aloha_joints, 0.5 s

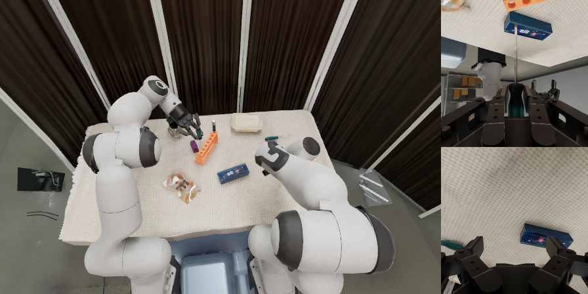R joints -9 -27 0 -169 35 155 63, 371 -291 180, 30 20 -93, -55 83 0, 85. L joints -3 35 -1 -85 -43 75 -83, 527 37 253, -63 -62 -47, 68 -73 6, 21. Camera -172 -26 1158, 57 -3 -82, -7 -100 -1
[-0.044, 0.613, -0.016, -1.488, -0.744, 1.301, -1.451, 0.25, -0.163, -0.464, 0.008, -2.958, 0.606, 2.703, 1.094, 1.00]

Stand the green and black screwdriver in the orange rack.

[-0.034, 0.676, -0.011, -1.439, -0.762, 1.284, -1.515, 0.00, -0.163, -0.464, 0.008, -2.958, 0.606, 2.703, 1.094, 1.00]
